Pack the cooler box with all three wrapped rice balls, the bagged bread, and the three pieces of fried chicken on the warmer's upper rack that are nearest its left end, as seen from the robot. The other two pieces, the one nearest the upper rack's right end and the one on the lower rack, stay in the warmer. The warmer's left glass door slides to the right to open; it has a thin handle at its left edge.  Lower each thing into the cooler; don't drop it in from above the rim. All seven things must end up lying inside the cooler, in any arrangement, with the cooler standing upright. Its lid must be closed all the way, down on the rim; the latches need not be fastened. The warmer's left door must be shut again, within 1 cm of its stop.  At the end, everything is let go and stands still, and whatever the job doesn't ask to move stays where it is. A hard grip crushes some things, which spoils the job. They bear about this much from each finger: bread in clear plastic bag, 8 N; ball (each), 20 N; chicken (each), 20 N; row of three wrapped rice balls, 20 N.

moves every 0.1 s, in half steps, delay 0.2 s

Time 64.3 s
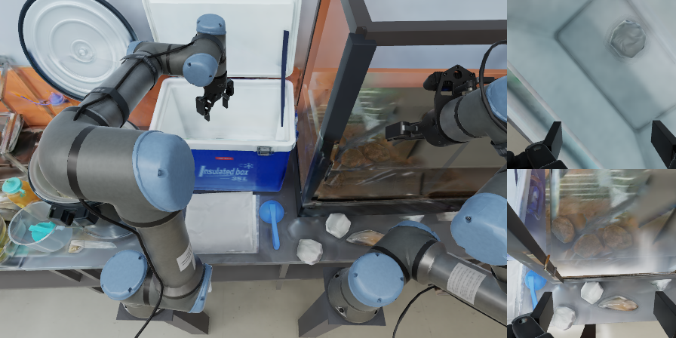C557 R585640361499587549600503498088 L465694429493600495566508575080

L541472356506494494507
L546480350504494494507
L550490348504494496500
L561518357504492496500
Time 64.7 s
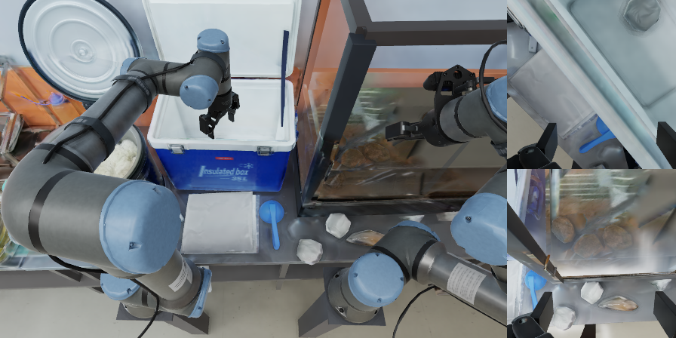C557 R585640361499587549600503498088 L472689404497600498563504577087

L570540364504492496500
L577572384502490498500
L580586393500490498500
L581602405500490500500
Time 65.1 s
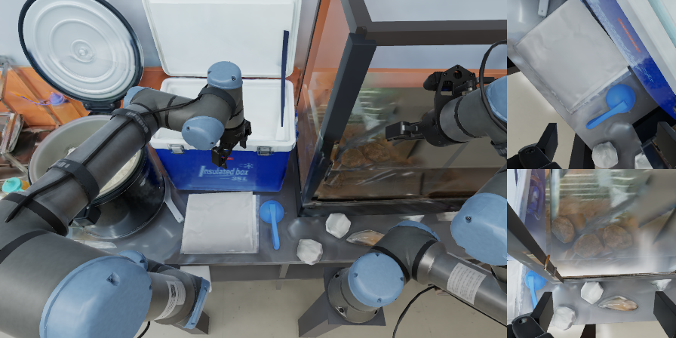C557 R585640361499587549600503498088 L482691382500600500560500580087

L581608411500490500500
L582612415500490502500
L582612415498490500500
L584614419498490500500
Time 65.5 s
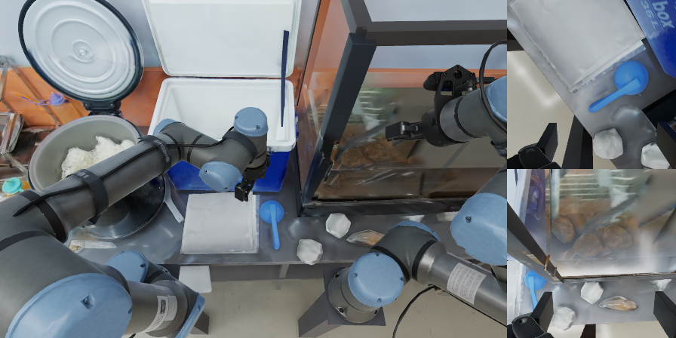C557 R585640361499587549600503498088 L496707364500600500555499584087

L584616423498492500500
L589618437500492502500
L592620445500494500500
L597622462500494500500
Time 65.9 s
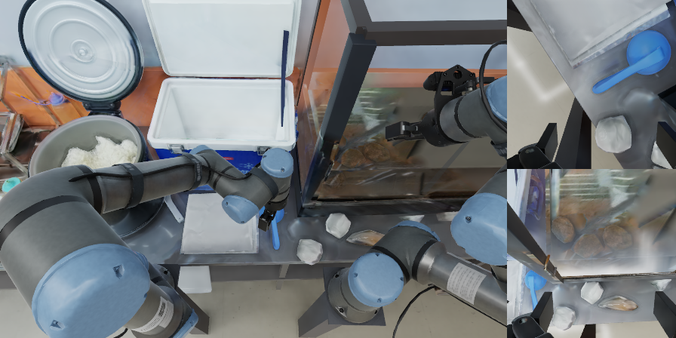C557 R585640361499587549600503498088 L512727350500600500549500587087

L598622474
L597618486500496502500
L592612491
L576594496
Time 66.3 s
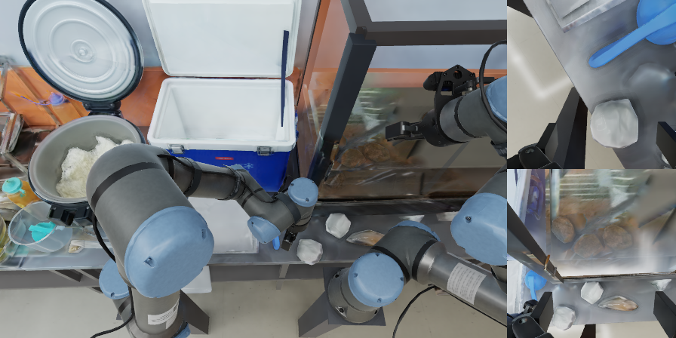C557 R585640361499587549600503498088 L531751342500600500546500589087

L564580497
L544556497
L536546497
L518524497
